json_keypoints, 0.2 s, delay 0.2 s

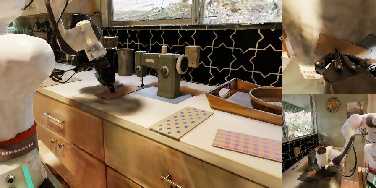R 476 240 18, 18 -37 -91, 90 43 1, 0. Camera -74 -563 293, 65 70 -29, 73 -68 0
{"arm": {"points": [454.4, 284.0, 127.6, 467.3, 235.8, 18.0, 485.5, 244.5, 18.2]}}

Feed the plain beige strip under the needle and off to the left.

{"arm": {"points": [514.0, 292.5, 120.5, 526.3, 243.8, 11.1, 544.4, 252.4, 11.1]}}
